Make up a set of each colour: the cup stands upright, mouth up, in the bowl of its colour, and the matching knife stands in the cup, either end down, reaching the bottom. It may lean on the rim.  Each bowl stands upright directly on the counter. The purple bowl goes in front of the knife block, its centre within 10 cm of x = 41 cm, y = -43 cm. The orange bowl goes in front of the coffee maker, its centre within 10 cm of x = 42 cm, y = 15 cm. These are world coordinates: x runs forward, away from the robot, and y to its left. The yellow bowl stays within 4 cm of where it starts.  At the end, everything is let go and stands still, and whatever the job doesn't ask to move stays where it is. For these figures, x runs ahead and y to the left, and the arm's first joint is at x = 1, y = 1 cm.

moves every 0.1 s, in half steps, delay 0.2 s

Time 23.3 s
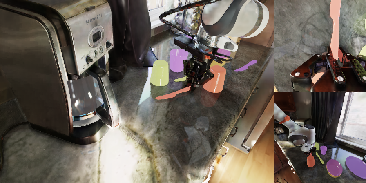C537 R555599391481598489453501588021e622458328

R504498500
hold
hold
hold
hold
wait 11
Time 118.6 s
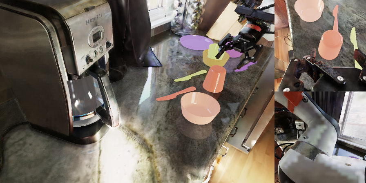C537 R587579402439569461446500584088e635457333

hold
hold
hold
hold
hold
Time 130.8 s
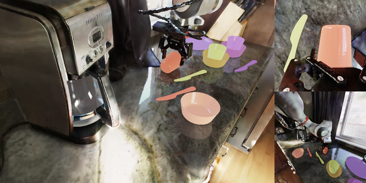C537 R544594432494600495425499566088e613473353

R490512502453498535500
R488514502453500535500
R484516500451500535500
R480514500451500537500
R480514500465500527500
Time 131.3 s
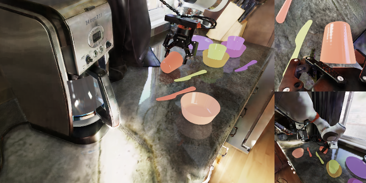C537 R546593432472591469424499565088e620477361

R482512504476502517500
R484510502486502506500
R484506496490500502500
R488504494490500500460
R492506496492502498460
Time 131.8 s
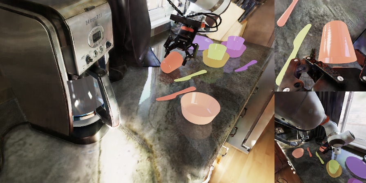C537 R544594432460581456424498565088e623484368

R496508500492502498460
R498510502494504498460
R500510500496504498460
R500510500498504496460
R502510498
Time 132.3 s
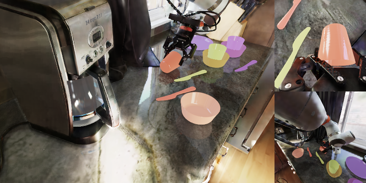C537 R543594432460579453424499564075e623485370

R502510498
R504510498
R504510498
R506496490514496488490
R508480484527494477490
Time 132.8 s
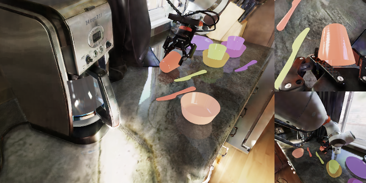C537 R543594432459578453425500566075e623485369

R513466462539492467490
R521448439549490459490
R532438417549490459490
R544434405549490463490
R552442415543492469490
R558448413541494473490
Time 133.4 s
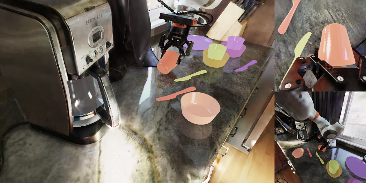C537 R539589425476591467421501562075e618476359

R560454413539494475490
R558456411539494475490
R554456405539494475490
R552454401541492477490
R550454399541492477490
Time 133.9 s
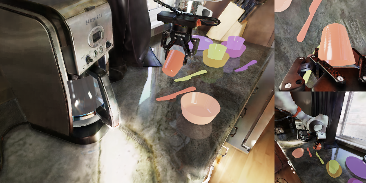C537 R542583412491598483419502559075e619464341

R544462423534494485490
R544466425534494485490
R544468425536492485490
R544468417538490481490
R536472433532492487490
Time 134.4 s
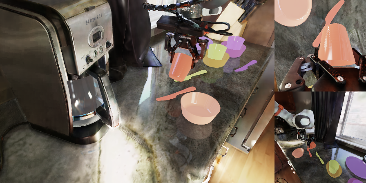C537 R546577395505600502418503557075e624456323

R536470429534492487490
R542470427536490483490
R542472423538490481490
R544474415541490479490
R544474421543490479490
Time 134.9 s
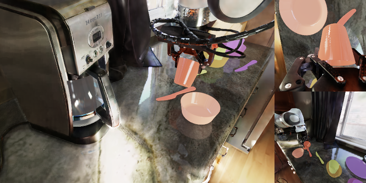C537 R547574383513598517416502555075e627454313

R544476433541490479490
R541480459532492485490
R539484473530492487490
R538488481532492485490
R534492481532490485490
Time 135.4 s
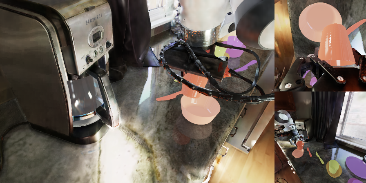C537 R549571366523590536414501552075e631453301

R530494479530490485490
R528492483526492489490
R526496491526492487490
R524500495528490487490
R522504497530490485490
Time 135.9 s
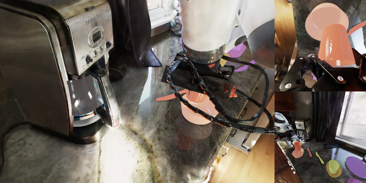C537 R551571361529583548414501550075e631454299

R520510496532490483490
R516510500524492487490
R512508504516492492490
R510502510508494494490
R510498514506494496490
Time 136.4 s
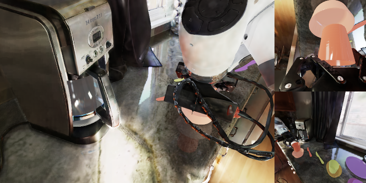C537 R553572359532573560412499548075e628454299

R508496512506494496490
R508496512506494496490
R508498510506494496490
R508500506504496496490
R508500502
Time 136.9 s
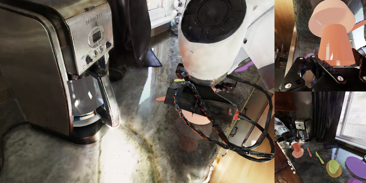C537 R553572360533571562412500547075e628454300

R506500500
R504498500
hold
R502496502
R500496502
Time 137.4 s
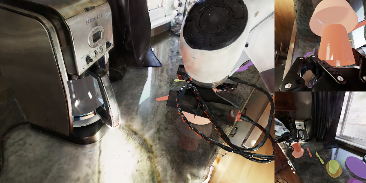C537 R554572360533570563411500546075e627454300

R500496502
R500496500
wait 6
R502530498
R504560498498502496490
R502566498
R498574498496504498490
R492570498496504500490
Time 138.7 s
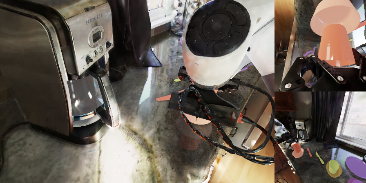C537 R556574360533569565411501545075e627454300

R490558496496504500490
R488548494496504502490
R486538494496504502490
R486528496498504502490
R486522498
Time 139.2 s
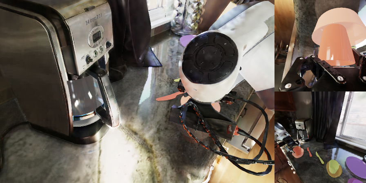C537 R557583360534569564411503545075e621455308

R486520498498504502490
R486516498498504502490
R488514498498506502490
R488514498498506502514
R488514498498504502514
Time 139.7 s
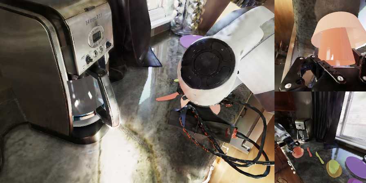C537 R557585360534569564411503545075e620455310

R490514498498504502514
R492510498498502502507
R496506498
hold
hold
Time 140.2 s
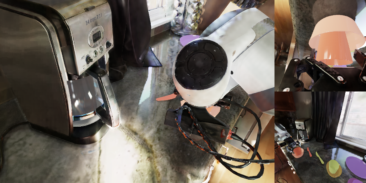C537 R555586360535570563411503546088e618456313

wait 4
R496474490
R489452478
R483422464
R481402454
R487408462488508504480
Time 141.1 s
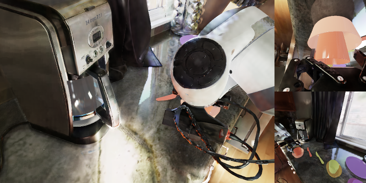C537 R554586359534570563411502546088e618456313

R493424474476514511480
R504446502466520517483
R507464522463522521494
R505484542461524527500
R505496552461524529500
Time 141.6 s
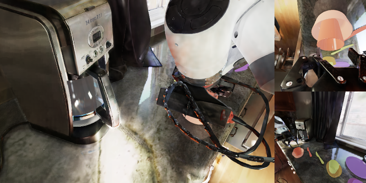C537 R551572354536577553416502554068e626454302

R510508564463524531500
R512516572463524533500
R514522578465524535500
R514526580467524537500
R514530580469524537500
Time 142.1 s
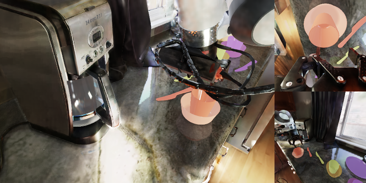C537 R553572366529591529426502567069e630454302

R510534576471522537500
R503528554477516529500
R501528546479516527500
R497524540481514526500
R495522540483514526500
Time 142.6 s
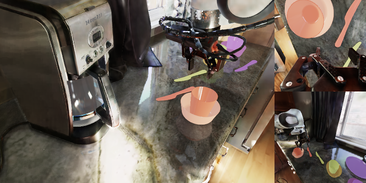C537 R557576381514599509437502578069e630453309

R495516534488510520500
R495514530488510520500
R493510526489510522500
R493508526489510522500
R497508528490510520500
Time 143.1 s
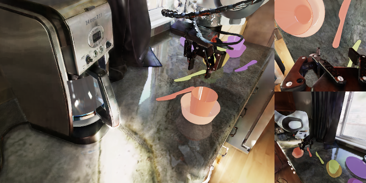C537 R558580386503600500443502582069e629454313

R497508528490510518500
R495508526489514524500
R495508526485518532500
R497506524489518528500
R501506522494512520500
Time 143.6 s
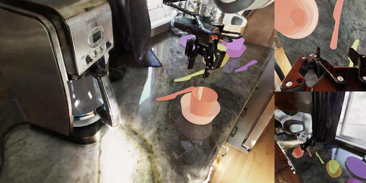C537 R558581389492599493449502586069e629454316

R500504514498506512500
R498504508500504508500
R498502506500502506500
R498502506500502506500
R500502506
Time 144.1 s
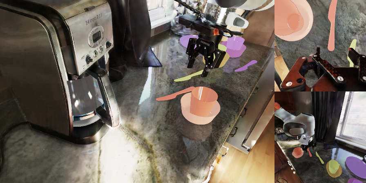C537 R558581391484598490454502589069e630454317

R502502504
hold
hold
hold
hold
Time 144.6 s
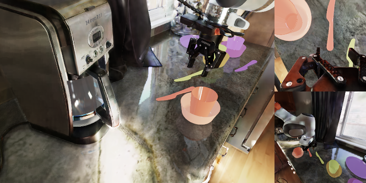C537 R558582392481598490455501589069e630454318

hold
hold
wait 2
R494528498
R486558496
R482584492
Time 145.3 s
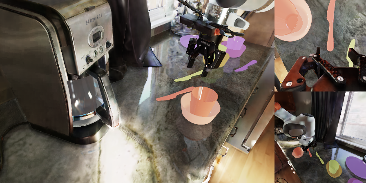C537 R557582392481598490454500589069e629454318

R484572494
R484564494
R484552496
R484538498
R486528496
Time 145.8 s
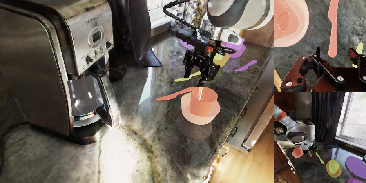C537 R556594391482598490455501589069e625456325

R488516498
R488510498
R490502498
R490500498
R490498500
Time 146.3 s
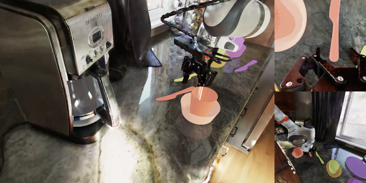C537 R555599391482598490455501589069e623458329

R490498500
R492498500500498502460
R494498502500498502460
R498500504500500500460
R500500504500500500460
R502502504500500500460
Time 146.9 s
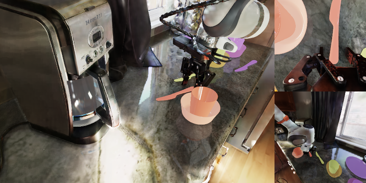C537 R554599390481598490454500589050e623458329

R502502502500500500465
R500500500500500500475
R500500500500500500481
R500500500500500500481
R500500500500500500481
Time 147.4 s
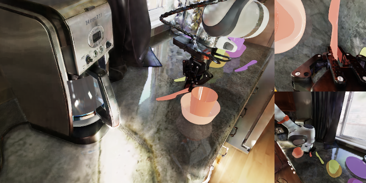C537 R554599391481598490454500589020e623458329

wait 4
R500478500
R500456500
R486444508504486494490
R476434515506472486490
R472426513510460480490
R470424509513456478490
R476418497515456478490
R482412486517456478490
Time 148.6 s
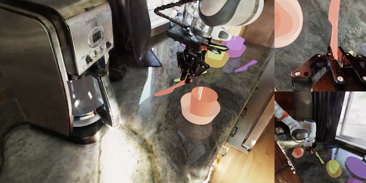C537 R549590394486599491441499581020e623457328

R493404474519454478490
R501398468519454478490
R511394458522452479490
R519392454524452481490
R529394447526450483490
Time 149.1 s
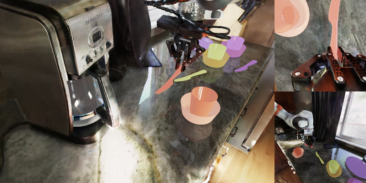C537 R542576391498600499420499560020e625456321

R537398441526450483490
R548408437528452485490
R556416433528452487490
R566428432530452489490
R572436432530452489490
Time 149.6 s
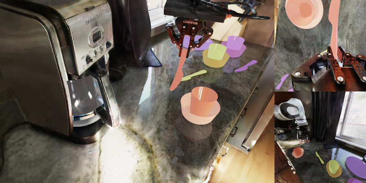C537 R542559382502599513405498532020e632453307

R571452444528460491490
R565468458524470493490
R555480473518478496490
R546488483516482498490
R538492489514484500490
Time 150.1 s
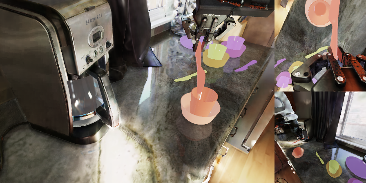C537 R548549372501597526400499506020e644454291

R534492489514486500490
R532490489512486500490
R528490491512490500490
R522490497510492500490
R520492502508496500490
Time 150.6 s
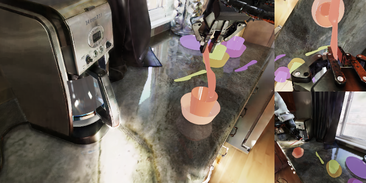C537 R552549369499595530400500498020e650456285

R518494502506496500490
R516494504506498500490
R516494504506498502490
R512494502
R510496500
